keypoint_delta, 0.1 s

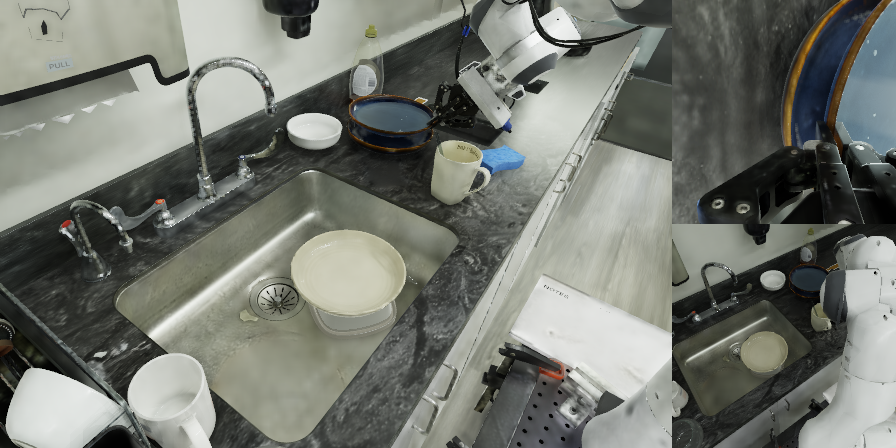R 260 467 960, -57 77 28, -69 -63 34, 6. Camera 542, 3 64 77, 100 -5 0

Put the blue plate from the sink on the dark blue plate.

R499515500498496504506504499
